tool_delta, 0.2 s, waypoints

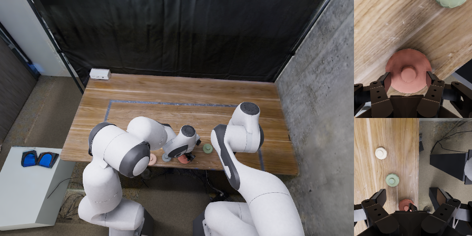R 276 921 403, 0 100 0, -6 0 -100, 85. L 74 1177 442, 0 100 0, 74 0 -67, 58. Camera 1215, 2 86 52, 100 -2 0

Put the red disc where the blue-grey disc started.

L503499500500500500501
